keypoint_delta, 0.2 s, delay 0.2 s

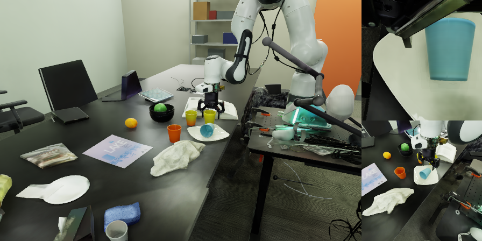R 164 510 1258, 0 100 5, -94 -1 33, 85. Camera 614, 0 38 92, 100 1 0

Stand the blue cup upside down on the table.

R517512567469488417469487419
